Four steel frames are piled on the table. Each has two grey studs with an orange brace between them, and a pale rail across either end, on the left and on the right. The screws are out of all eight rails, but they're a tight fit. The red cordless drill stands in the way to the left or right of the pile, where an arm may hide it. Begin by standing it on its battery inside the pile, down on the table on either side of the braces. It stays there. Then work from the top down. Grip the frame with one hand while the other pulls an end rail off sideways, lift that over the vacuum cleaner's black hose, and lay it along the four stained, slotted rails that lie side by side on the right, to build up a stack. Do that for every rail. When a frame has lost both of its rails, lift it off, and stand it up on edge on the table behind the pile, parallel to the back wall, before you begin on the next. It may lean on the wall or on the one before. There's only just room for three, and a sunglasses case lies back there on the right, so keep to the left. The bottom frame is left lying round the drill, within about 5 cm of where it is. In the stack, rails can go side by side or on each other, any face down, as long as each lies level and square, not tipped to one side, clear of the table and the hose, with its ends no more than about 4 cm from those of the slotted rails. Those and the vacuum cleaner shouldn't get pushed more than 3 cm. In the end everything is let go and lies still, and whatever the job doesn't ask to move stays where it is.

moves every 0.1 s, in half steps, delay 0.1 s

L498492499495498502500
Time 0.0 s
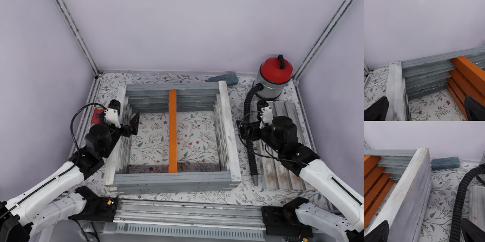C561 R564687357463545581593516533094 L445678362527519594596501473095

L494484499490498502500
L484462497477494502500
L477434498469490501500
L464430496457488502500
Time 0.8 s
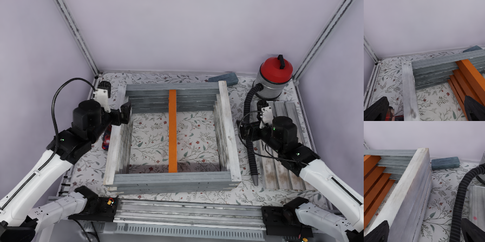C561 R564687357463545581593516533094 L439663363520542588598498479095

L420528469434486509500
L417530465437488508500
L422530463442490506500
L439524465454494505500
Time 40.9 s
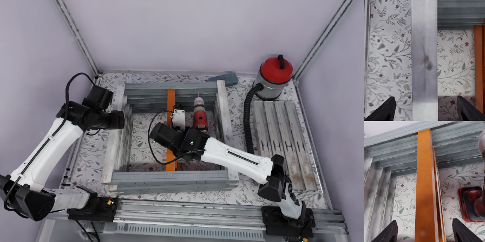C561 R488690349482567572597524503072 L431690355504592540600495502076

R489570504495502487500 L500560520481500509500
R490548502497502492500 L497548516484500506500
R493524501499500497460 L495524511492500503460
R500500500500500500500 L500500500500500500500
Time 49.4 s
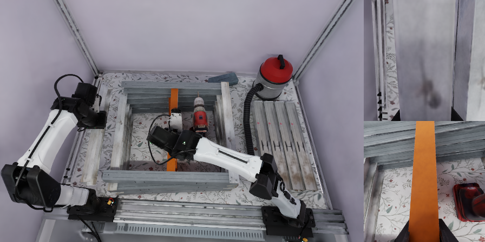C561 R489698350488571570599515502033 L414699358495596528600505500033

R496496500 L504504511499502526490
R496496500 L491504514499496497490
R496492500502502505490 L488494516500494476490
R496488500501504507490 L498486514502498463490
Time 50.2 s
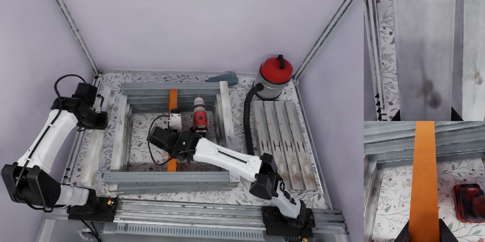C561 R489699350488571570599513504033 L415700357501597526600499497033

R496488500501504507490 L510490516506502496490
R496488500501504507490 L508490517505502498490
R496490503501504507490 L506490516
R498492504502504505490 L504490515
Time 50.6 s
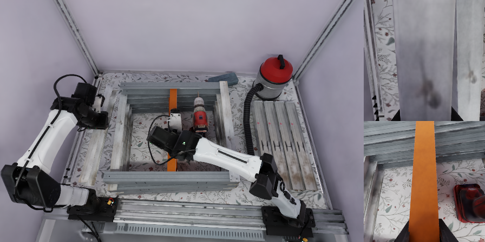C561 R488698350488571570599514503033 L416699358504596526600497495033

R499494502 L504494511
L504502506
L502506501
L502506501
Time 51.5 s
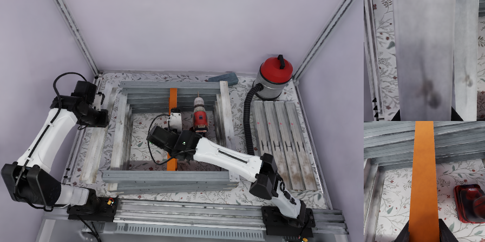C561 R488698350488570570599515502033 L416698360504596528600497495033

hold
R513512495497496488526 L500484500501498494490
R527526490494492475526 L499470502501498487490
R531514477495490473528 L504444502503498475490
R548516459492486456506 L503432499500498467490
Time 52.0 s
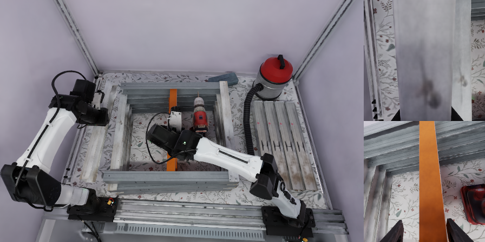C561 R486695351483567572597525499058 L417695361507595531600494495033

R557496434490484460511 L510424494498498457490
R561476414487482467508 L520424490496500452490
R564472415486478478506 L535428486494502446490
R566484430483476483500 L547430485494502442490
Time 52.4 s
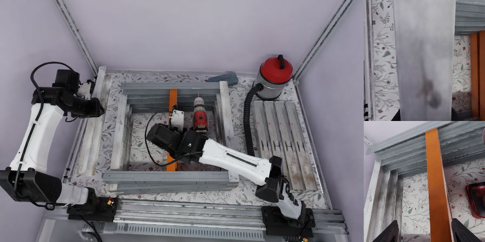C561 R486683346476564573593536499070 L417682364522591536597477497033

R561514449480476486500 L560434486493502439490
R543536460480474491500 L568436488493500435490
R534552470480472491500 L578440490494498433490
R532556475481472493500 L585444493495496431490
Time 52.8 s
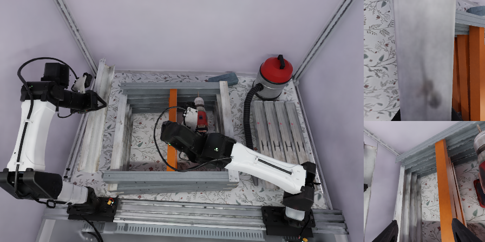C561 R491667339460558571583556502071 L424672364544582537589455495033

R531550477483470494500 L592448497497494432490
R529548476485470495500 L601448501501496432490
R526554477486468493500 L608454496503498433490
R524564478486468491500 L609450494505498434490
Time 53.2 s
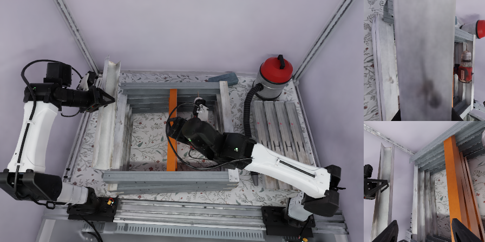C561 R494659337444550567569573503071 L435668365562569537574433500033

R522574482487468490500 L606450499506496436490
R517580483487468490500 L607450504507496437490
R514580484486468491506 L605454507508496440490
R511580485488468492506 L602454508508496440490
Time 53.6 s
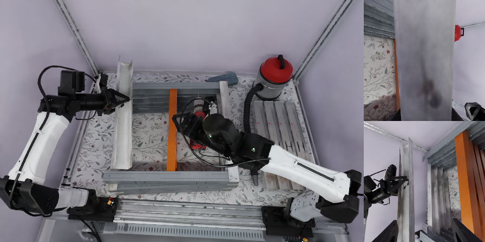C561 R498653337432540561553585504072 L450666364576552539556417502033

R510582487490468493505 L600450509510496441490
R507584490489468495500 L598444508513494440490
R503588493491468496500 L595442509515494441490
R500590496490468498500 L590438511516490441490
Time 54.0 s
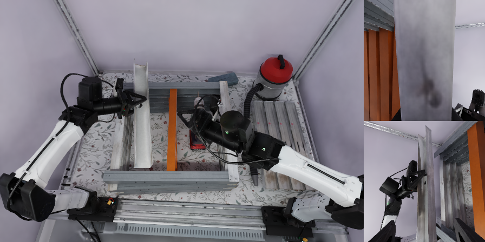C561 R501649337422527556536593504077 L466667365585535539536407505033

R497594496491470496505 L586434514518488442490
R495594496492472494505 L577440519517488444490
R494596495495474487500 L555454519512488455490
R492598494495476482500 L542462520510488460490
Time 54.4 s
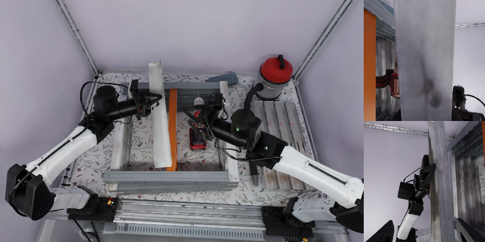C561 R502647338414515550519598503081 L481663364590514540515401502033

R491602496497480479500 L530462516510488465490
R493606497496482476500 L530462512512490466490
R492612498496484471500 L525470507512492470490
R493614501497484470500 L520476505510492474490
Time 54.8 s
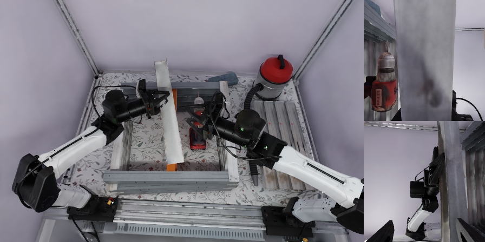C561 R502645338411506546508600503081 L488661367590503544502400501033

R491616500498486466500 L507476503508492479490
R491620500496488465500 L504476502509494482490
R491622500497488463500 L504478502509494482490
R492622503496488465500 L507482503507494481490
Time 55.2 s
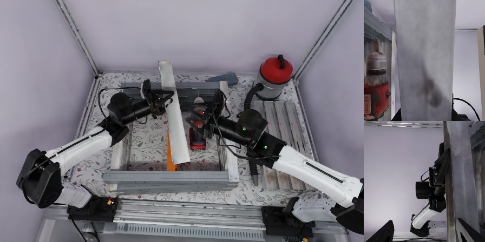C561 R503643339410502544503600503081 L492660367590497544496400500033

R494624504496488465500 L510486502506494483490
R494624504497490463500 L507486499506496483490
R492624503496490461500 L501484498507496486490
R490622502497490459500 L494482499506494487490
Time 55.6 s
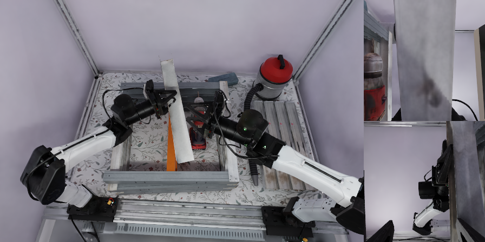C561 R503644339410499543500600503081 L494660367589494545493400500033

R488622501497490459500 L492484498507494490490
R489624499497490459500 L491486500505496489490
R487620499497490459500 L490486498507496490490
R489608499498492462500 L490486498507496490490
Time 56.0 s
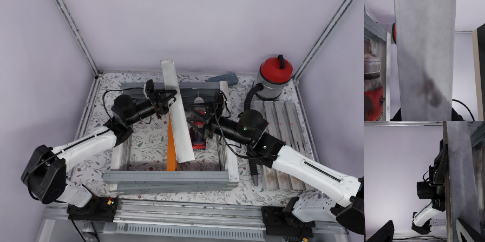C561 R503646339409501542502600502081 L494660368589492546492400500033

R489588499500494467500 L492484498506496492490
R493570501499496473500 L494478499506496492490
R496552498501498478500 L496476500506498492490
R500526500501500487500 L496482498504500495490
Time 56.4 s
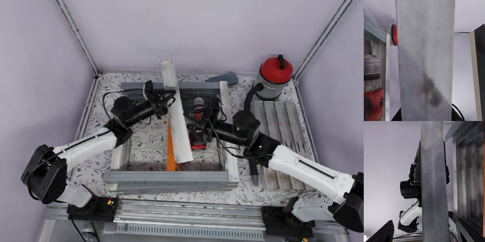C561 R502657339409513538514599500081 L494660368588490547489401499033

R504500500504502495500 L499492497
R504488502
R504484502 L502502496
R504482502 L502502496
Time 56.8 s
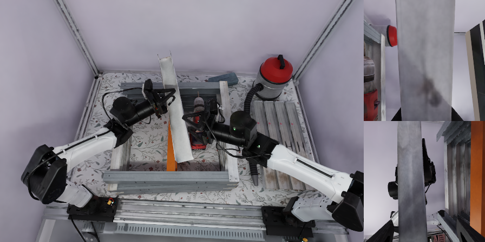C561 R502661339409518537519598500081 L493658368587487547487401497033

R504482502 L502502496
R502482501
R502482501
R502484501
R504484502
R504484502
R502484501
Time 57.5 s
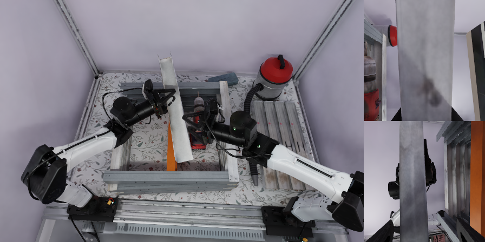C561 R502661339409518538519598501081 L493659368587488547488401498033

R502486501 L499496497
R500492500 L499494497
R499494502 L498494499
R498496499 L498494499
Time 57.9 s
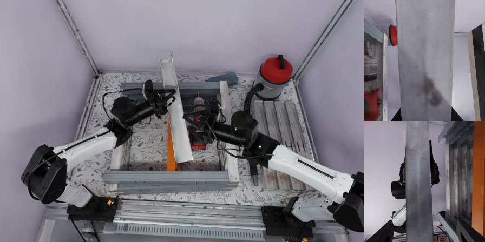C561 R502659339409516538518598502081 L494659368587489547488401498033

L498494499
L499494497
L499494497
L498494499
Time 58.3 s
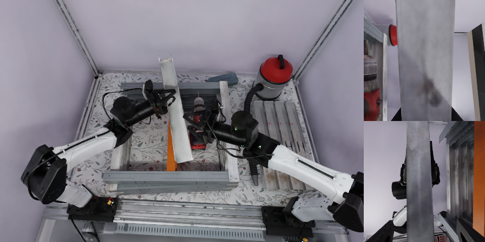C561 R502659339409516539518598501081 L493659368587488547488401498033

hold
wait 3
L511500490500504500490
L520500476500506500490
L536500457500512500490
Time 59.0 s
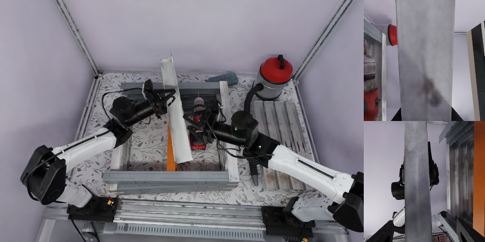C561 R502659339409516539518598501081 L494658367588488547488401498033

L547500443500516500490
L550502435500518500490
L550504435500518500490
L541504446500516500490
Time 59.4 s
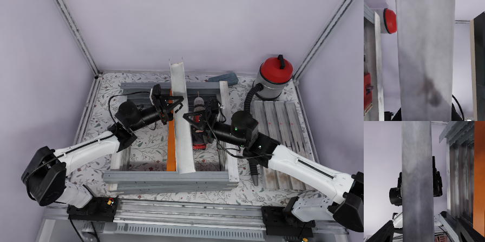C561 R502659339409516539518598501081 L502658357592488538487401499033

L533506458500512500490
R500500500500500500489 L517504477500506500490
R500500500500500500489 L507504494
R500500500500500500493 L501504503
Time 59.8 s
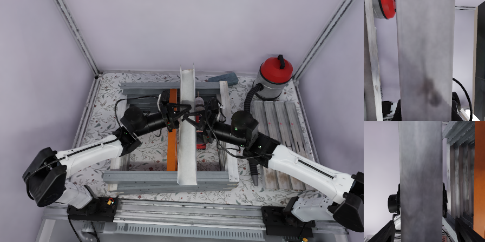C561 R502659339409516539518598501075 L507658350595488530487401500033

L499504506
L499504506
L499504506
R500500500500500500460 L500504504
R500500500500500500460 L500504504
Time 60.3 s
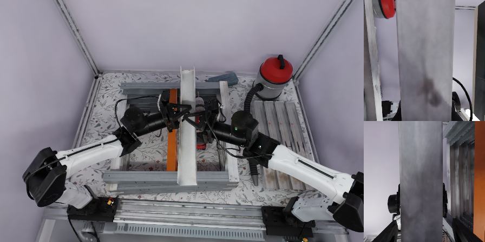C561 R502659339409516539518598501064 L507658350595488530487401500033

R500500500500500500460 L500504504
R502506501499500497476 L498502504
R500506500499500497476 L498502504
R500506500499500497476 L498502504
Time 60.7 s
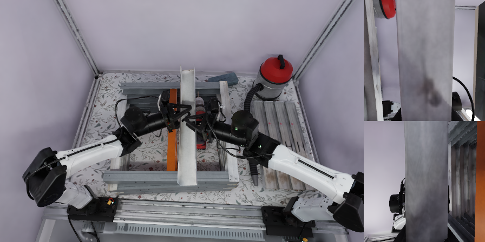C561 R502658339409515539517599502034 L507658350595488530488401500033

R500506500 L498502504500498500539
R500506500 L498502504500500500539
R500504500 L498504504500500500533
R499494502 L502518505496500505500
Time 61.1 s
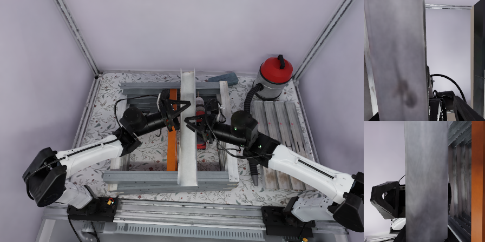C561 R502660339409518538519598500034 L507656350594485530485401497068

R499490502 L502520505495500506500
R499490502 L502520505495500506500
R499490502 L502518505495500506500
R516492503 L487520500495500506500
R534492503 L470524493495500506500
R561494502504498497490 L448528484494500508505
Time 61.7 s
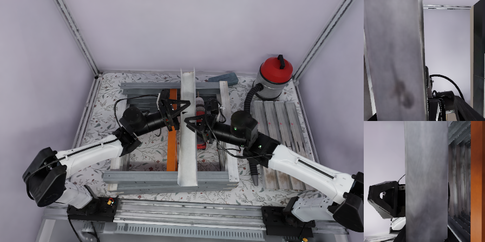C561 R503660339410518539519598500034 L506656350594485531485401497069

R588496501503498495490 L430524471497502512505
R598500498504496491490 L421512465499504511500
R597512490502494481490 L440510472500506520500
R592526488502492472490 L463524480499506530500
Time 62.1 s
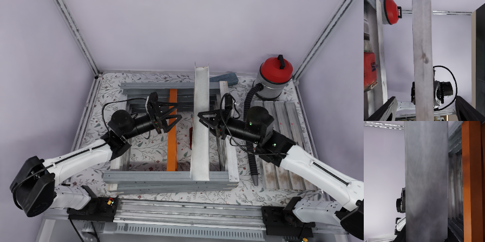C561 R515656343411517543520598501034 L495658349593488534488401498072

R586540487498492466490 L484538488496506540500
R587544488496492461490 L493542492496506540500
R590538487496492456490 L494526493500506538500
R585524485499492460490 L495514491503506532500
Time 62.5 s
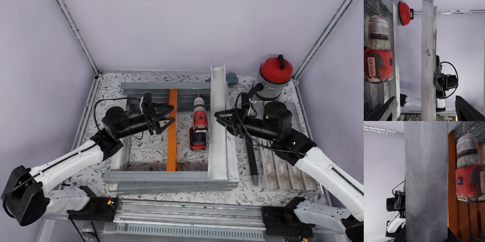C561 R530660344416530545534594499034 L492662349594503534503400500072

R585516483502492459490 L494512490502506529500
R587518479502490459490 L493510492502506529500
R585522480499490460490 L493510492502506528500
R588526482497490459490 L493508492502506528500
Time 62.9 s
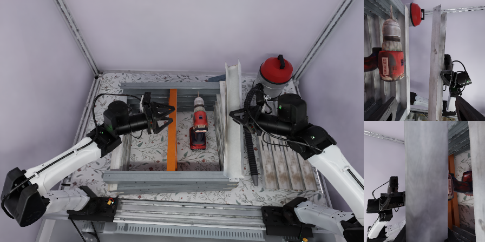C561 R544661346425545547551586499034 L491664349593515533516401501072

R589528480495490458490 L493510492502506528500
R583528479495490460490 L494514495502504528500
R584532482492490461490 L492516498502504529500
R584540486490490460490 L493522501502502529500
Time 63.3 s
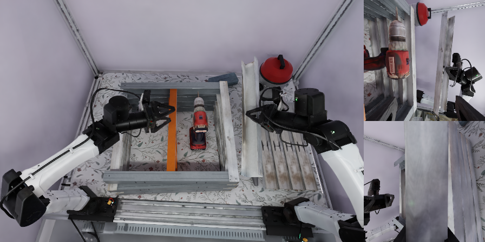C561 R558661346435557550566575500034 L490664349592524532526403499073

R587546490488492459490 L495526502499502530500
R591546490488492459490 L496532505499502530500
R592542488490492460490 L496532505498502532500
R592540488490492460490 L495530502498502532500
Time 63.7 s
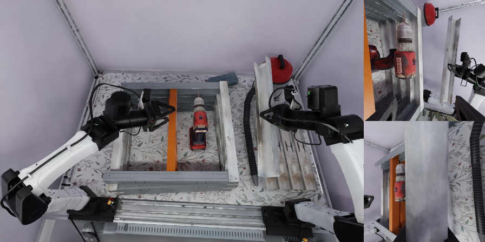C561 R572664347447569550579561499034 L489665350588534532536407498073

R592540488489494462490 L495528502499502530500
R591540490488492464490 L496528500499502530500
R591540490488494465490 L496530498499504530500
R591540490487492467490 L499530497498504532500
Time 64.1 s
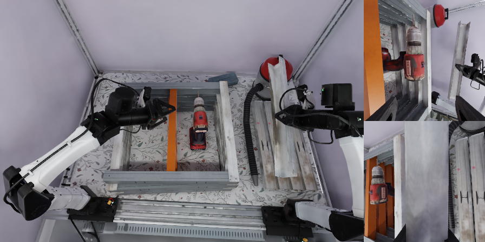C561 R587667348462578550589546497034 L488667352583544533547412499073

R589540489486492469490 L500528496498504532500
R589538489488492470490 L499526493499504530500
R589538489487492472490 L500528491499506530496
R588538491486492473490 L498530490498506532500
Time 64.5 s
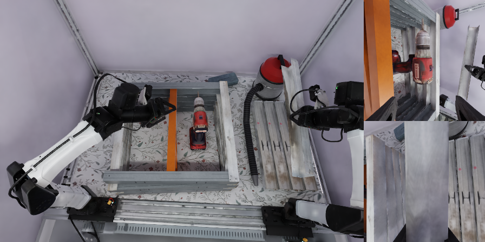C561 R602670348475584549595531495034 L488669353577553534557418499073

R587538490485492475490 L499528493498506532500
R586540492487492476490 L499528493498506532500
R584542491486492478490 L497530492498506532500
R581542492486492478490 L497530492496504531500
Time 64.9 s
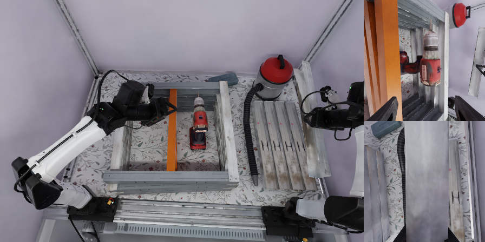C561 R617674349488587547598517494034 L488671355571562534566425499071

R580552495487492481490 L496532494497504534500
R578562499489492481490 L496532494497504534500
R561560498491494487490 L497528492496506531500
R548578496489494490490 L494532493497506534500
